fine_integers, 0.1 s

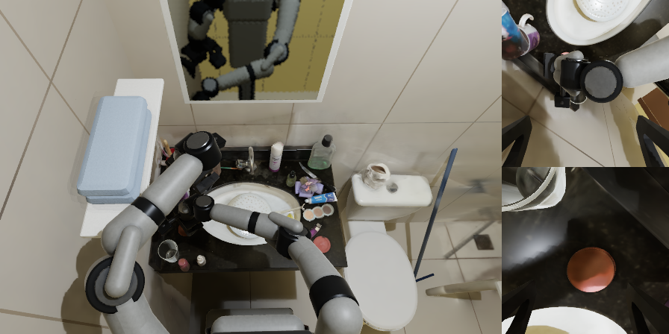R 393 240 67, -15 22 -96, 78 63 2, 75. L 402 155 411, 0 -2 -100, -69 -72 1, 89. Camera -4 27 1196, 49 -3 -87, -3 -100 1
39295,23985,6697,-12430,-26242,-1957,7533,40162,15509,41089,28985,-11656,182,8885

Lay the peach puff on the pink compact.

39976,24103,6544,-13004,-25696,-2013,7642,40163,15707,40990,28985,-11656,182,8885
